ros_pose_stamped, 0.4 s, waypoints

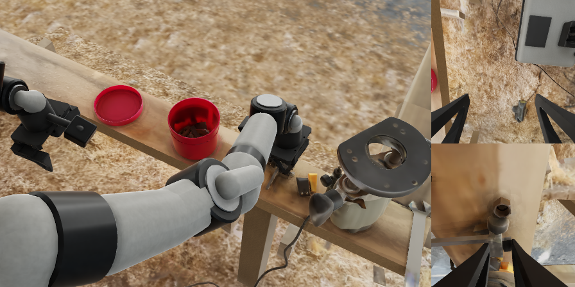R 570 -252 26, -2 -15 -99, 100 -8 -1, 25. L 309 132 152, 2 -14 -99, -100 -10 0, 79. Camera -14 -384 921, 51 27 -82, 47 -88 0
right_pose: {position: {x: 0.5698, y: -0.2524, z: 0.0255}, orientation: {x: 0.733, y: 0.676, z: -0.060, w: 0.048}}
right_gripper: {position: 0.0249}
left_pose: {position: {x: 0.3086, y: 0.1319, z: 0.1520}, orientation: {x: 0.738, y: -0.671, z: 0.052, w: 0.045}}
left_gripper: {position: 0.0789}

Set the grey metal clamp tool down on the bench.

right_pose: {position: {x: 0.5722, y: -0.2556, z: 0.0365}, orientation: {x: 0.734, y: 0.674, z: -0.062, w: 0.053}}
right_gripper: {position: 0.0002}
left_pose: {position: {x: 0.3282, y: 0.1166, z: 0.1583}, orientation: {x: 0.753, y: -0.650, z: 0.094, w: 0.037}}
left_gripper: {position: 0.0687}
